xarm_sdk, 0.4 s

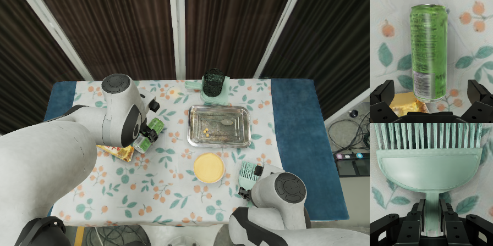R 338 -191 39, 1 0 -100, -19 -98 0, 16. L 493 238 101, -2 -3 -100, -41 -91 3, 85. Camera 221 25 911, 39 7 -92, 17 -98 -1
right.set_servo_cartesian([338.2, -191.2, 39.0, -179.8, -0.6, -10.9])
right.set_gripper_position(157)
left.set_servo_cartesian([492.6, 237.8, 101.5, 178.2, 0.5, -24.0])
left.set_gripper_position(846)

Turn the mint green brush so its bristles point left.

right.set_servo_cartesian([353.1, -235.4, 49.3, -179.9, 0.1, 34.0])
right.set_gripper_position(1)
left.set_servo_cartesian([497.5, 236.6, 103.6, 179.7, 0.3, -23.0])
left.set_gripper_position(850)
